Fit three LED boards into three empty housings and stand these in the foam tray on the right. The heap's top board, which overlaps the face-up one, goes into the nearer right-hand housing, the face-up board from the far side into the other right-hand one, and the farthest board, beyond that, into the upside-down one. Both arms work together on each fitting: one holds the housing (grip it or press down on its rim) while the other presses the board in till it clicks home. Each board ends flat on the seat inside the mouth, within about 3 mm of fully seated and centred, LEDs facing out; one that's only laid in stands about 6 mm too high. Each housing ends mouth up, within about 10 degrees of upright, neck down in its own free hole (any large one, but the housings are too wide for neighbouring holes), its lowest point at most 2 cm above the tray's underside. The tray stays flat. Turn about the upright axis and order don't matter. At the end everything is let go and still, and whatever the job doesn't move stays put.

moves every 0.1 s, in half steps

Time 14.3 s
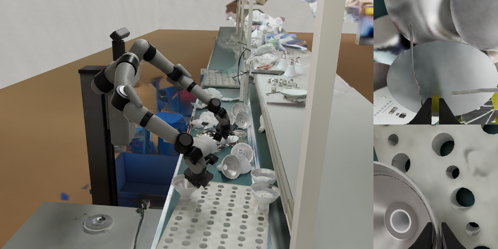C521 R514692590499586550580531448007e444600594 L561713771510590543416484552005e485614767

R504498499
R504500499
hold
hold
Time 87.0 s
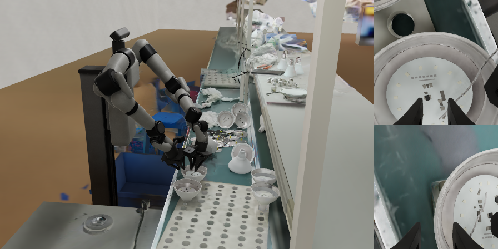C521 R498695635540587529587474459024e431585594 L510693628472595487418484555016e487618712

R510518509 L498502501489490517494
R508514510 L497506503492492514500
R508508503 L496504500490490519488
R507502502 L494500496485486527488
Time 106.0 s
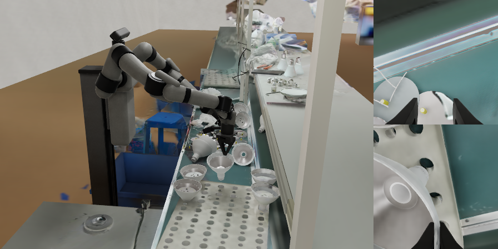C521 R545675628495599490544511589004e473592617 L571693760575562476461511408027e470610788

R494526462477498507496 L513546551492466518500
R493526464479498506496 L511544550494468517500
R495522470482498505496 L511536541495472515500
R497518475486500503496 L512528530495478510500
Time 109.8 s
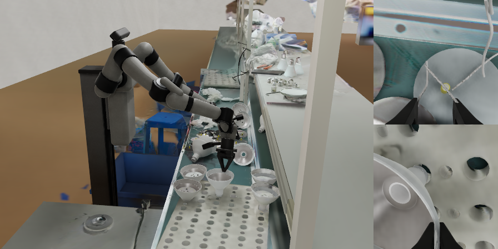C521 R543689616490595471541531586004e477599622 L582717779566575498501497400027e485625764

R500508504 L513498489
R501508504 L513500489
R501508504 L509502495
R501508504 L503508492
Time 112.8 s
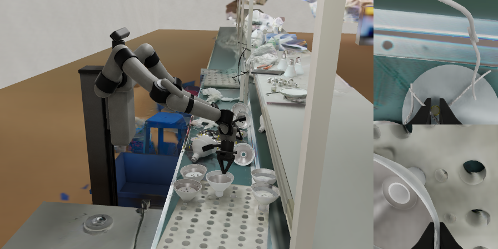C521 R543691616490595472541530586004e477601623 L586717777568573497499497400006e485631759

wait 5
L501500491
L504498483
L504494483
L505490490
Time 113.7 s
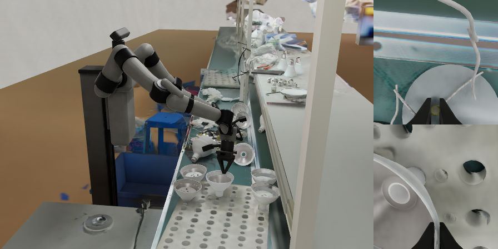C521 R543691616490595472541530586004e477601623 L586717774568574496498497400006e485630759

L504488499
L504486505
L501486508
L503482507
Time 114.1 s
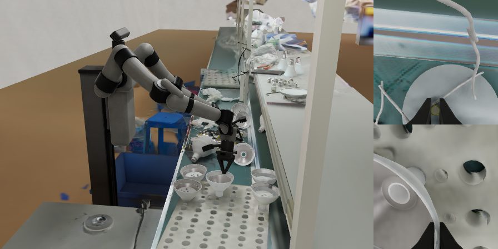C521 R543691616490595472541530586004e477601623 L585717772567574496498496400006e485629760

L504478509
L504476511
L504472511
L501468513
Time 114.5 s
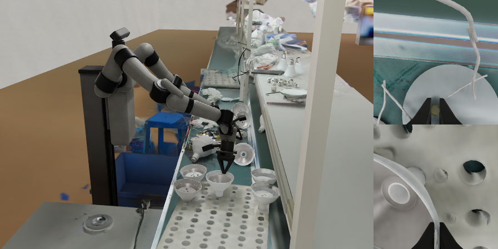C521 R543691616490595472541530586004e477601623 L585714771567574496498496400006e484627764

L498466511
L494470513
L492472512
L488472509
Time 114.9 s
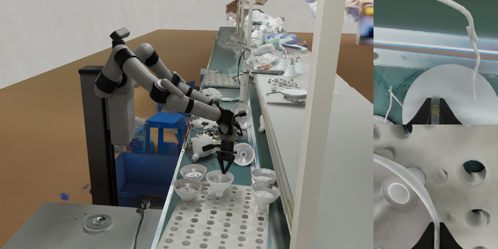C521 R543691616490595472541530586004e477601623 L585707771568573496498496400006e480625771

L486474508
L484472508
L483470506
L483468506
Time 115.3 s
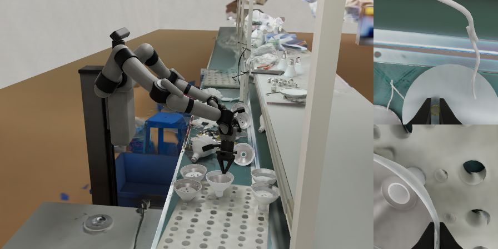C521 R543691616490595472541530586004e477601623 L582701769568573496498496400006e477623777

L487482509
L492494512
L495504508
L496502506
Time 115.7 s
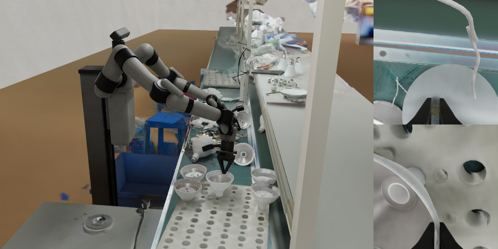C521 R543691616490595472541530586004e477601623 L581700770568573496498497400006e476621779

L498500505
L498502505
L498500505
hold
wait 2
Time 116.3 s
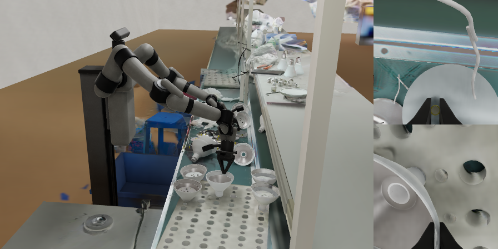C521 R543691616490595472541530586004e477601623 L581700771568573497498497400006e476621780

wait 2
R500508500 L494486472489506498495
R500516500502500499496 L490470446477512496495
R498518501 L491468450477512496495
R496520501 L490472452477512496495
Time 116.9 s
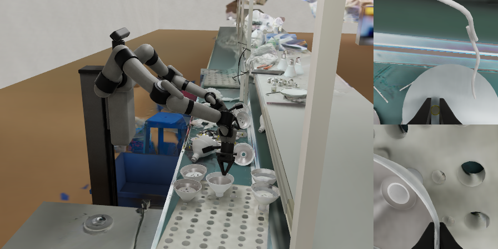C521 R544693616491596472541529586004e478602623 L579694762568571483492484402006e473619783

R498522501503500501497 L487470443474514495495
R496520501 L489474449479512495495
R496512500500500500516 L489472450477512496495
R497506499500502500516 L488468442472514494495
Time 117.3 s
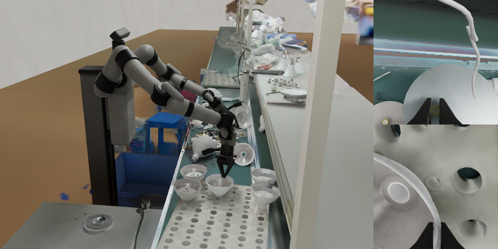C521 R543696617490596474541528587011e478604624 L576689751567565466483469407006e471617786

R501502502500500500513 L491474454478512493495
L490476452479512495495
L488470442474514495495
L493474453479510495495
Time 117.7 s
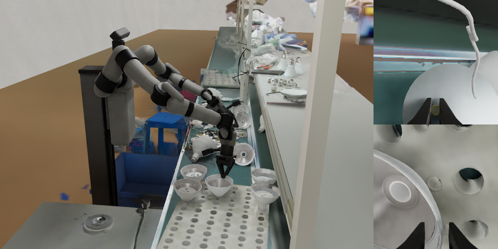C521 R543696617490596473541528587018e478603624 L574684741565557451474455414006e469617788

R504472509 L493474455479510495495
R506442517 L490470446474514493495
R511446513 L492476456481510495495
R512450504506504493500 L493474455481510495495
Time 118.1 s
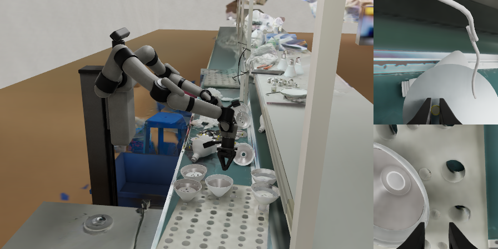C521 R545688621491597476541525588018e477599623 L571680732562549439468445423006e468618788

R502456512515506494500 L492466445474512493495
R499460515525508493500 L489462432469516493495
R506460517532510488500 L489464433469514493495
R505466518534510489500 L491464433469514493495
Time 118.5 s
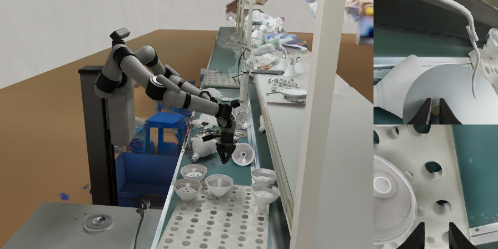C521 R545682625496600495547506588018e473596617 L568675721557534425459433438006e468620787

R503468518534510489500 L489466433469514493495
R503470525534508489500 L491466437469514493495
R499472524535508491500 L491468439471514492495
R496474523535508491500 L492468441472512494495
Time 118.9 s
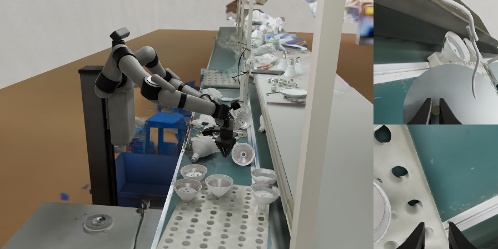C521 R546676631504598520552481583018e469594612 L565669708549517414451424457006e469624784

R498474522537508490500 L491472443474512493495
R499474524537508490500 L492472445474512493495
R499476524535508491500 L492474447474512493495
R497478527535508491500 L493474449476512494495
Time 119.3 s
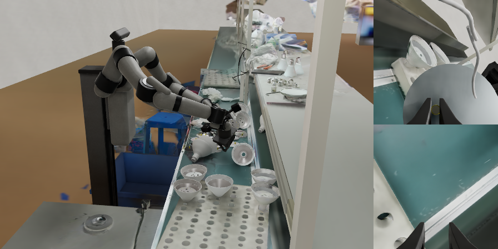C521 R546670636514589544554456572018e465596607 L563665697542500409446419475006e471629780

R499476526536508488500 L491476450476512494495
R497476525536508488540 L491476450476510494495
R497478525535508491540 L489480450478510493495
R497478525535508491540 L490482452478512493495
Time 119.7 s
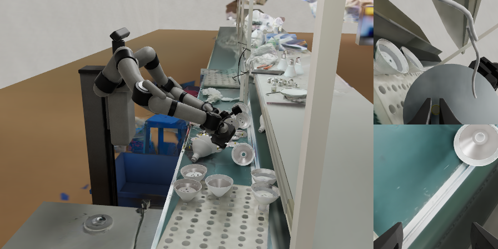C521 R547666641524574563554436555058e461598604 L561661688534485407443418492006e473633774

R499476526537508490538 L491480454478512493495
R497478525537508490526 L492480456480510493495
R497478527537508490511 L490480457481510495495
R497478527537506490500 L490484459481510495495
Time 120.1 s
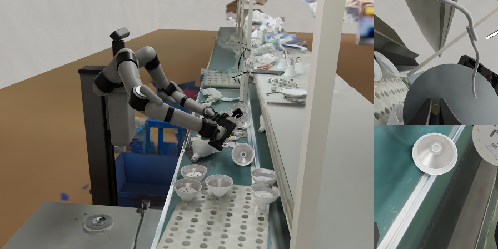C521 R547661646533553578551420532089e458603602 L559658679527471408441420507006e475637767

R499480526537506490500 L490484459481510495495
R499480526537508490500 L491484461481510495495
R496480529535508491500 L490484463483508496495
R496488519521504494500 L495488476490506497495
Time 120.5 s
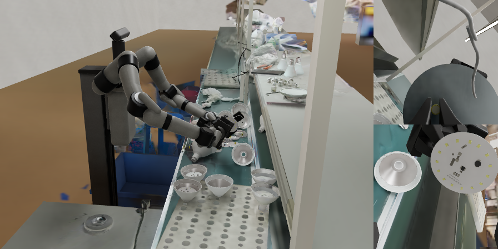C521 R547657652540530586546412510089e457609602 L557656672522461411440422519006e477639760

R500490511519504495500e491528499 L495488481490506495495
R502486512521506494500 L495492482490504495495
R496492519522504496500 L496488478490504495495
R495498515515502499500 L499488485494504496495
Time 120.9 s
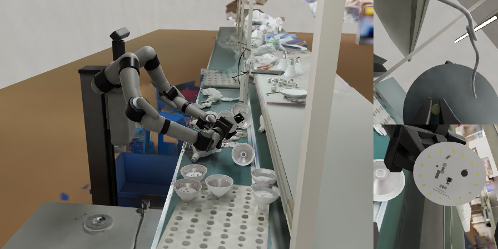C521 R547655653544518588543410497089e455613602 L556655669519456412441424526006e478640757

R500494511512502498500 L498492490494502496495
R502486512513502495500 L499492492494502496495
R501488515513502495500 L498490488494504496495
R499494515513502495500 L498490490494504496495
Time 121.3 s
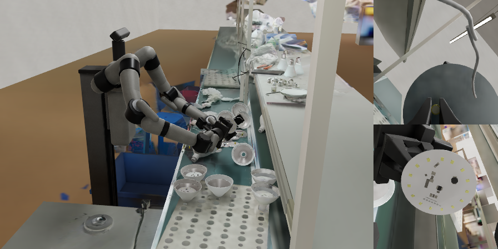C521 R548654654547510588540409489089e455616602 L556656667517453413441425529006e478641754

R501492513513502495500 L499490492494502496495
R501494513512502498500 L498488490494502496495
R500496511508500499500e493526503 L499490492
R498494507e492522501 L501492497
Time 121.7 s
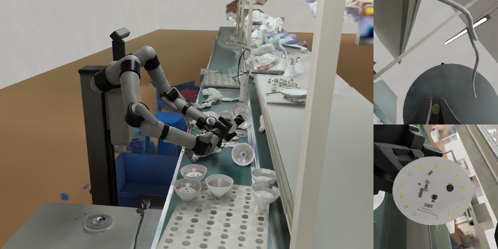C521 R548652655549503587538409482089e454619603 L555655665516451415441426532006e479641752

R496502506 L503494501
R496504506 L503494501
R498502505 L500494500
R498500505 L500494500
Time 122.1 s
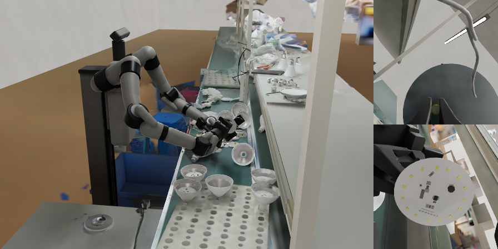C521 R548653655548503587538409482089e453620603 L555655665516450415441426532006e479641752

L500496500
hold
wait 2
R505500519498498501500
R511500534
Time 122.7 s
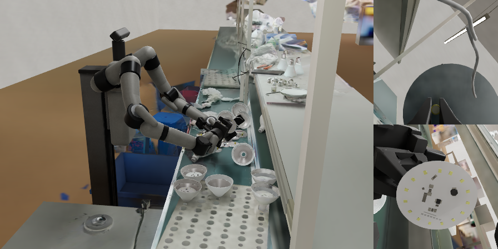C521 R548653657547504588539409483089e454620603 L555655665516450415440426532006e479641752

R511500541498498501500
R510498526
R509500518
R511502517
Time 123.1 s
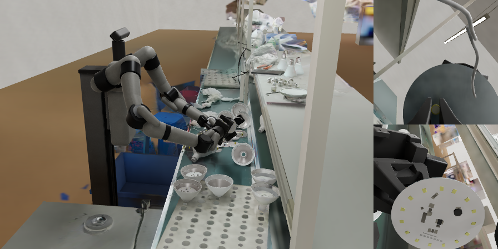C521 R550653663547504588539409483089e455621604 L555655665516450415440426532006e479641752

R510502520
R507500512
R505502509
R507502508
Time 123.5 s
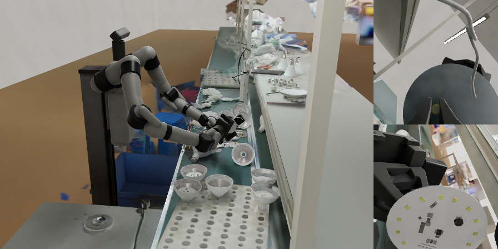C521 R551653665547504588539410483089e456622605 L555655665516450415440426532006e479641752

R508502510
R506502510
R507504508
R505504507
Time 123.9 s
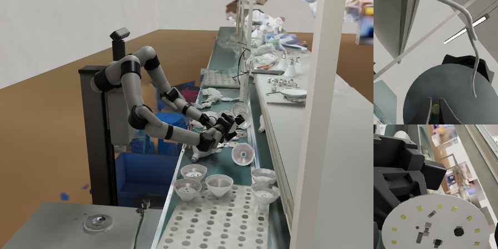C521 R551652667547503588539410483089e457622606 L555654665515450415440426532006e479641752

R504504505498500501482
R503506501498500501482
R504504500498500501490
R504502499498502501495
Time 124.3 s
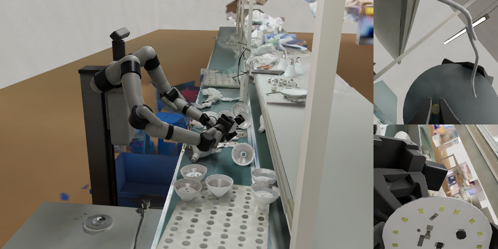C521 R552652668546503589539410483076e457623606 L556654666516450415440427532006e479641752

R502504499498502501495
R501504497498502501495
R501504497500500500505
hold
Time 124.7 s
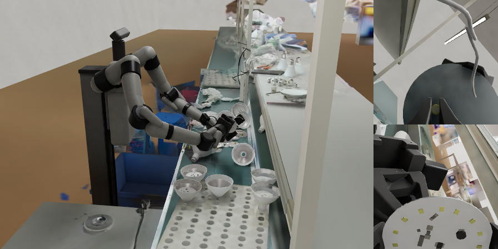C521 R552652668546504588539410483076e457622607 L556654666516450415440427532006e479641752

R500504496
R501502497
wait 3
L500500500500500500520
L500500500500500500520
